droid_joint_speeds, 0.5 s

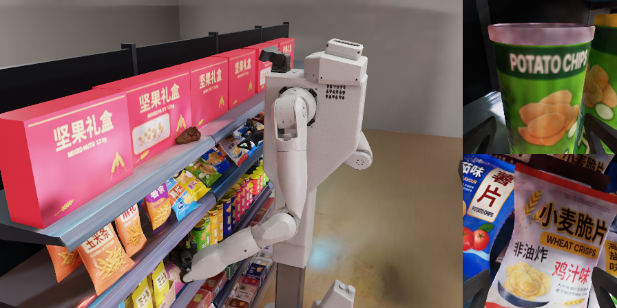R joints 42 -16 -4 149 3 -39 1, 364 -243 467, 93 2 -36, 13 -95 28, 89. L joints -9 14 13 -64 18 -31 75, 444 296 126, 58 -81 -1, -81 -58 0, 80. Camera -360 1677 1139, 35 -87 -34, -93 -38 0

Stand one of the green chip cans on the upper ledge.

[0.00, 0.00, 0.00, 0.00, 0.00, 0.00, 0.00, 0.01, 0.02, -0.02, -0.02, 0.00, -0.04, 0.01, -0.04, 0.12]
